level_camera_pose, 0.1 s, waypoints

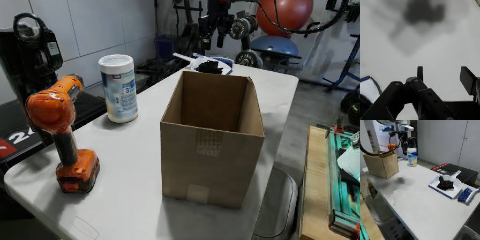R 122 187 736, 1 100 1, -79 1 -61, 55. Camera 434, 2 56 83, 100 -3 0
R530547434501600501421501439055

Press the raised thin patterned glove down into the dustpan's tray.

R534553463500600500440500420055
